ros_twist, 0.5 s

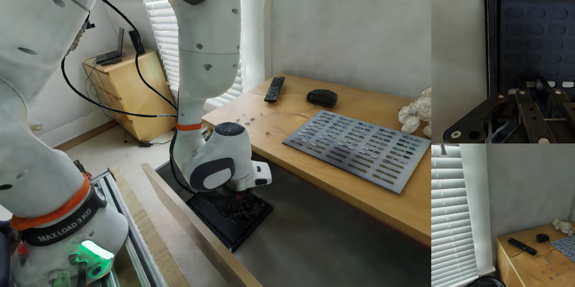R 361 -78 -206, 2 -1 -100, -10 99 -1, 18. Camera 121 -403 407, 40 69 -60, 79 -60 -16

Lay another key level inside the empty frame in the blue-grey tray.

twist: {linear: {x: -0.001, y: -0.001, z: 0.009}, angular: {x: 0.00, y: 0.00, z: 0.00}}
gripper: {position: 0.012}
